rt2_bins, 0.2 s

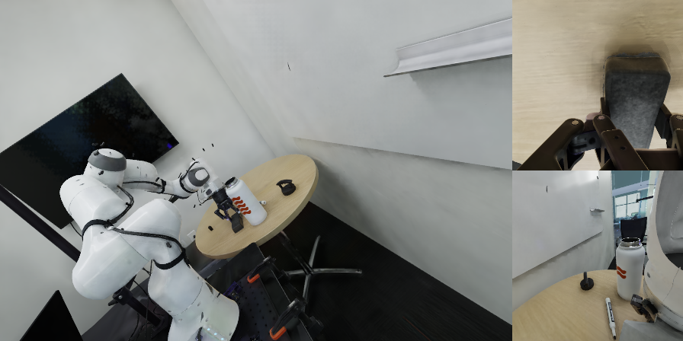R 186 521 20, -7 -29 -95, 98 -21 -1, 44. Camera 263 -591 566, 12 93 -34, 78 -30 -55

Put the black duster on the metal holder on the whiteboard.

0 129 129 128 130 129 128 246
